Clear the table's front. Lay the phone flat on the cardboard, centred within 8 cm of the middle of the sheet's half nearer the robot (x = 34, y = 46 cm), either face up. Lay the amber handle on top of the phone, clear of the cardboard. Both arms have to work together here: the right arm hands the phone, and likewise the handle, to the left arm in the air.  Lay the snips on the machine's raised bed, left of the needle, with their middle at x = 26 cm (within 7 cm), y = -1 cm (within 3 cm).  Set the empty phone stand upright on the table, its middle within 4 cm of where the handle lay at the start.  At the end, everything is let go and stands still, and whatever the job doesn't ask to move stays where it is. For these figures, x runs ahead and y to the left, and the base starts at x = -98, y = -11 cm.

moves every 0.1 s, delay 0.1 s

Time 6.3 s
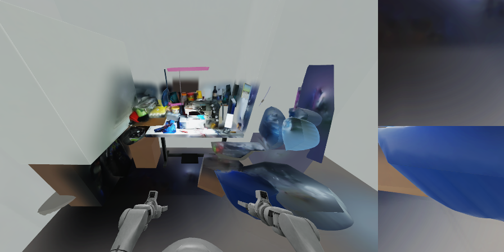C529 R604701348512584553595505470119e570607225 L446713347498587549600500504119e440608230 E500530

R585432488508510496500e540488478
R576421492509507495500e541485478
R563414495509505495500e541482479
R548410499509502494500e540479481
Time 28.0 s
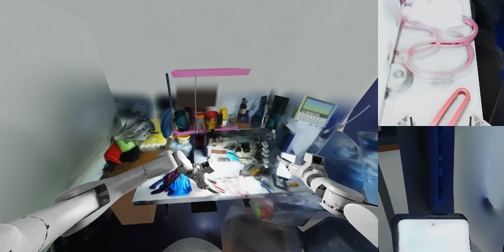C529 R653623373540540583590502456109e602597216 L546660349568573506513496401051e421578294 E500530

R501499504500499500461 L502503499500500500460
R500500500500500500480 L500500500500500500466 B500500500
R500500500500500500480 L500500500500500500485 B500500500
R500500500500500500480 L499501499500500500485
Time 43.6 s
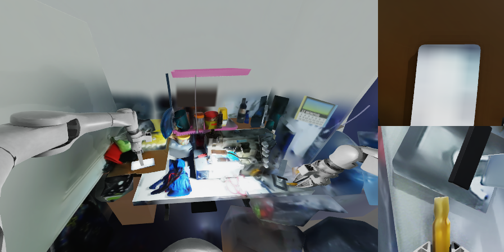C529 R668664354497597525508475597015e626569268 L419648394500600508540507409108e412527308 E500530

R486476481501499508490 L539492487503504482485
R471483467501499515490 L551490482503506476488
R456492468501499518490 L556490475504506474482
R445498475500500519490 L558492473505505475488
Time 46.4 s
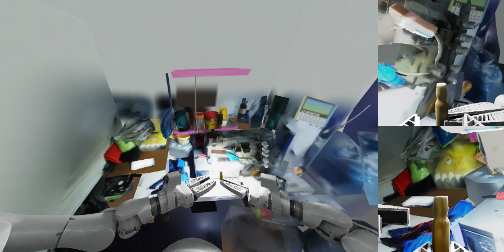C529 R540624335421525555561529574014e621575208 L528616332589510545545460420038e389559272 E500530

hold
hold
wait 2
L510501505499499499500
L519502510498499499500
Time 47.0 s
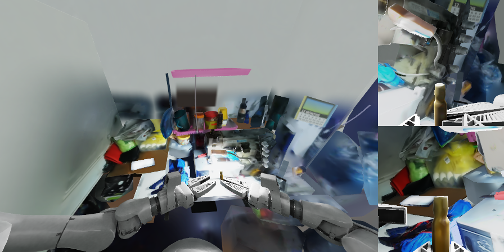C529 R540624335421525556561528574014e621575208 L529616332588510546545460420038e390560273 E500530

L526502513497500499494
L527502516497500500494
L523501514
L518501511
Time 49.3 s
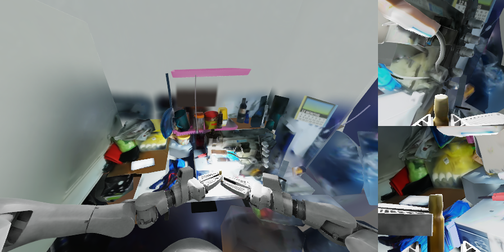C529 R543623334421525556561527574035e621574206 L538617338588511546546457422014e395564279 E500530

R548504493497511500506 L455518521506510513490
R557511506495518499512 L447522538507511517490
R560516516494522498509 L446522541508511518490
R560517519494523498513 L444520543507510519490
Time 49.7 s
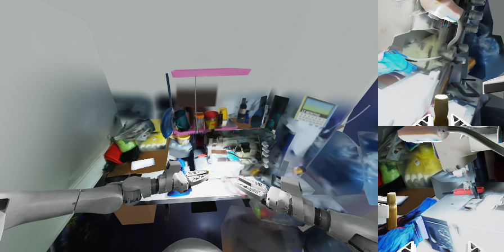C529 R563624336433529568574527562046e619570198 L522623346591523533539471413014e390553278 E500530

R560515518494523497509 L444519541505510519490
R561513517494523496514 L443515540503509520490
R561512516495522496510 L442513539502508520490
R561512513495522496513e490506492 L442509537500507520490
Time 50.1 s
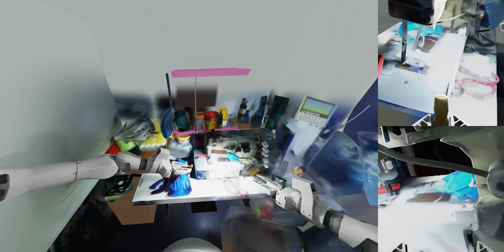C529 R588630345460538583591525533062e615569192 L501630360587545522532484407014e389543281 E500530

R563510512495522495509 L440508536499505520490
R563506510495522495508 L440505535497504520490e507487515
R563504508496521495505 L439504533496502521490
R563501509496521494500 L439509528495500521490
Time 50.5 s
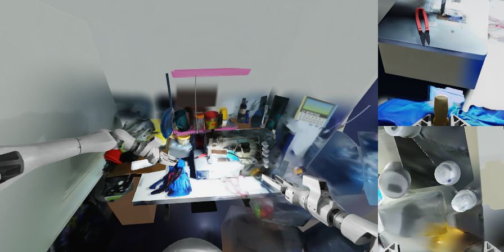C529 R615634350490545589598518501074e613571191 L477633373572568514528490405014e392536287 E500530

R563498511496522494500 L439508529495499521490
R554492517497520494500 L439509529495498522490
R546489522497518494500 L440510528496497523490
R530489521498513496500 L440513526496497525490
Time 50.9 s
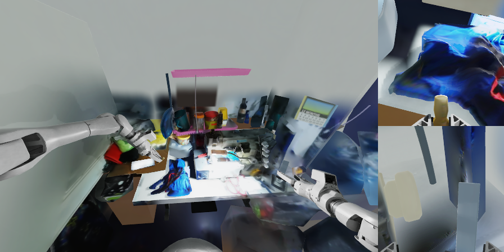C529 R641633355522550584595508471075e613575196 L452638384548587509532491406014e398531296 E500530

R517490517499509497500e502515523 L440516524496497526490
R507496509499504499500e499510513 L446516521498497524490
R499498505 L451516518498497523490
R498502501 L463513512498498518490
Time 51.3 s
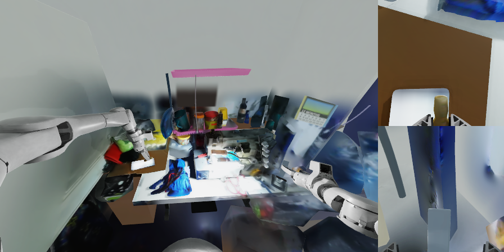C529 R648630360533550580592503460075e615580203 L428646392515599505539499408014e409529306 E500530

L476509509499499513490
R499502500 L487505504500499507490
R499502500 L495502502
R499502499 L496501501e503496502
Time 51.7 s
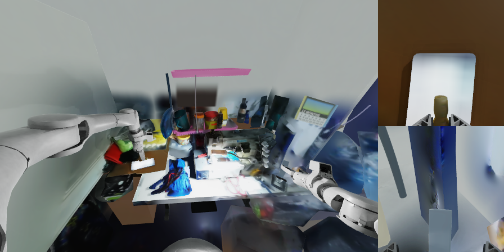C529 R648630360533550580592503461075e615580204 L421649394501600504540503409014e417529311 E500530

L496501501
L499498503
L500499502
L498501500
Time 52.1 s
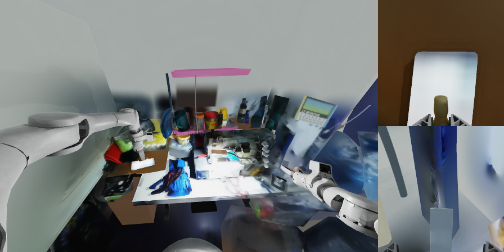C529 R648630360532550580592504461075e615580204 L420649395500600504541504409014e418528312 E500530

hold
hold
hold
hold
hold
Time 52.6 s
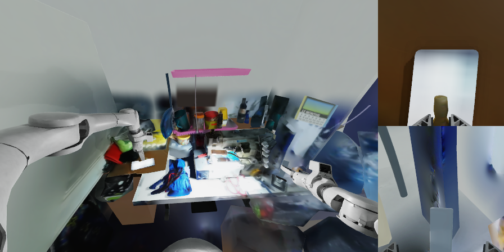C529 R648630360532550580592504461075e614581204 L420649395499600504540504409014e418529312 E500530

hold
R501503505500504501500 L500505501
R503506510499509502500 L499510501
R503506517499512502500 L498515500
R505503522499514502500 L498518500
R507503524500510502500 L500516500
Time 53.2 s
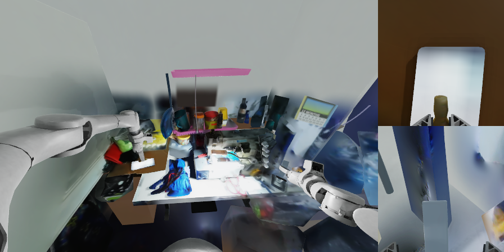C529 R649635363541554574585505448075e613585211 L418653395499600504540504409014e420531313 E500530

R510502525501506501500 L502514499
R510504520501503500500 L502510499
R509503517 L502508499
R506499511501500499460 L502505500500500499519e506499503
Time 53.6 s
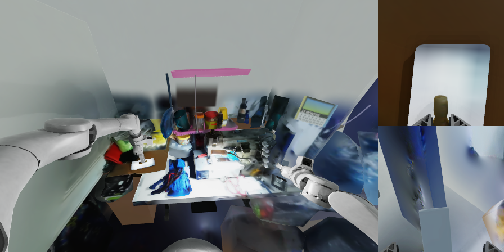C529 R653639370546555570581506442075e612591222 L418657396499600504540504409014e422533314 E500530

R503496506501500499460e497504505 L502503499500500499519e504498502
R501496503501500499479e496504502 L502500500500501500517
R501497502501500499483 L502498502
R501497502500500499483
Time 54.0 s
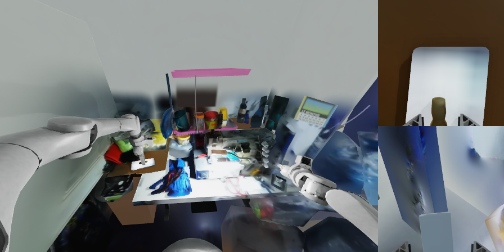C529 R653639372546555570581507442054e612592224 L419658396500600504540504408031e423533314 E500530

R501497502500500499483
R501497501
hold
hold
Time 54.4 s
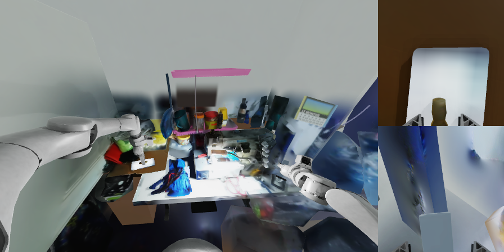C529 R654638372546555570581506442054e612592224 L419658396500600504540504408031e422532314 E500530

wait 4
R502491500 L500488498
R504483499 L501476497
R514488497 L505465487504499501500
R525498493 L509461477507499502500
R532505491 L508466474506499501500e456472468
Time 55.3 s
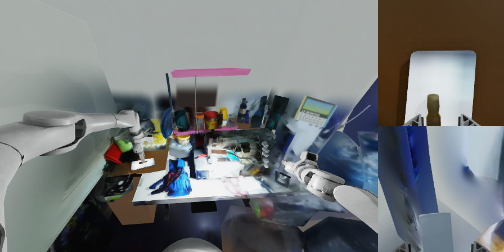C529 R659632372547553571581506442054e614590224 L421649393499600507539507408031e415526310 E500530

R532508490 L505472479505499500500
R523513492 L501485490
R515516494 L500495496
R507514497
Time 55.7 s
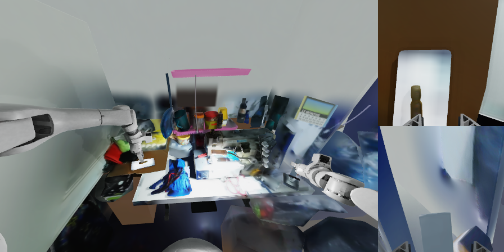C529 R670634369546554570581506442054e616588222 L423641386498599513539513409031e403519301 E500530

R502512499
R500507500
R500503500
hold
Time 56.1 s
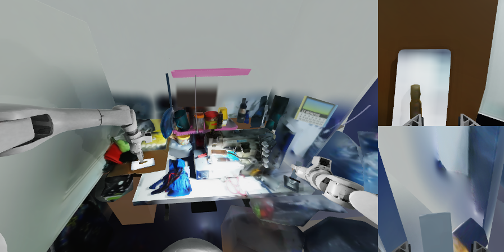C529 R671637368546554570581506442054e615588222 L423641386498599513540512409031e403519301 E500530

hold
R500501500501500500523
R499500499501500500523
R494496491500500501519
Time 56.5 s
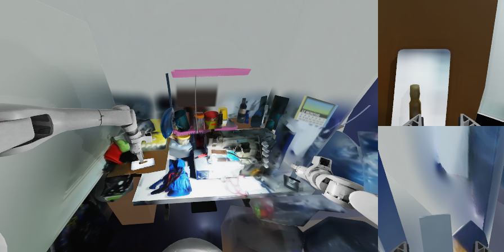C529 R671637369547554570581506442065e615588221 L423641386498599513540512409031e403519301 E500530

R489491483
R483488475
R479488470
R481491473
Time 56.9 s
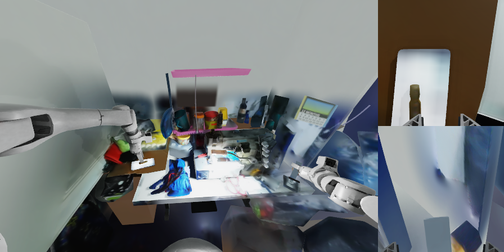C529 R668630363547553571581506442075e614586216 L423641386498599513540512409031e403519301 E500530

R484496478
R491500487
R495503494
R497504497
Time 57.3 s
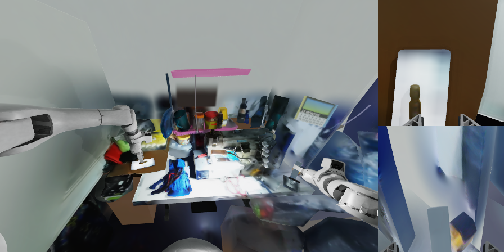C529 R663627356547553571581506442075e613585209 L423641386498599513540512409031e403519301 E500530

R498503498
R498503499
R498503499
R499502499
hold
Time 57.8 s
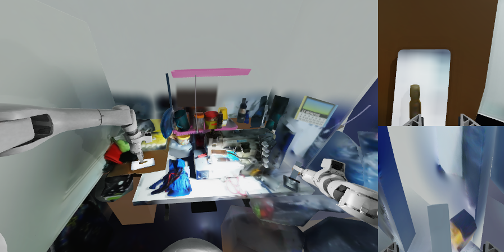C529 R663628356546554570581506442075e613585209 L423641386498599513540512409031e403519301 E500530

hold
hold
hold
hold
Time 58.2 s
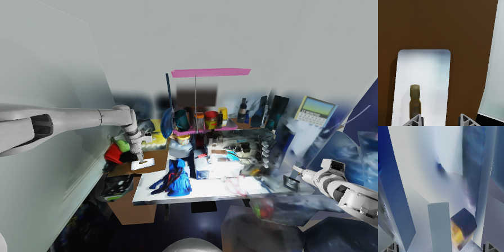C529 R663628356546554570581506442075e613585209 L423641386498599513540512409031e403519301 E500530

hold
hold
hold
hold
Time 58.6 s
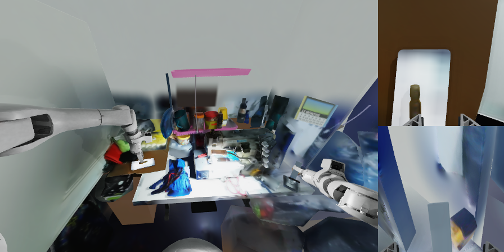C529 R663628356546554570581506442075e613585209 L423641386498599513540512409031e403519301 E500530

hold
hold
hold
hold
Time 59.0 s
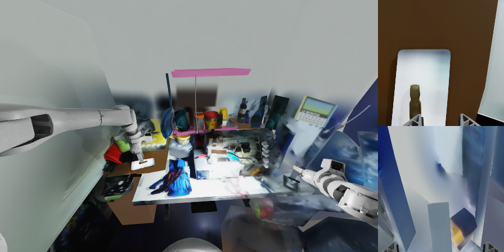C529 R663628356546554570581506442075e613585209 L423641386498599513540512409031e403519301 E500530

done
